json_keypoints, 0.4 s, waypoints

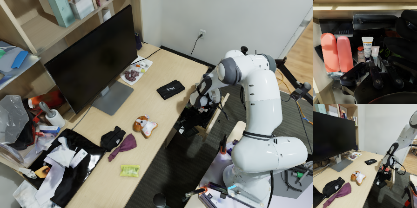R 398 -365 -142, 0 0 -100, -9 100 0, 16. Camera 158 441 1056, 35 -45 -82, -79 -61 0
{"arm": {"points": [397.7, -364.7, -22.5, 399.6, -383.0, -142.4, 396.5, -347.6, -142.6]}}

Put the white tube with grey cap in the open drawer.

{"arm": {"points": [396.3, -363.9, -21.4, 397.0, -374.3, -141.4, 395.3, -354.1, -141.4]}}
